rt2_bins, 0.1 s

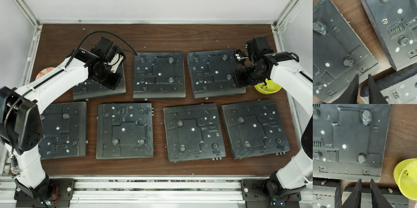R 399 -316 79, 25 7 -97, 22 -98 -2, 17. L 399 178 70, 22 -12 -97, -49 -87 0, 18. Camera -1 6 861, 36 0 -93, 0 -100 0

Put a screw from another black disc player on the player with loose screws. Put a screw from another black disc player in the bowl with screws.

0 128 128 128 128 128 128 203 128 128 128 128 128 128 202
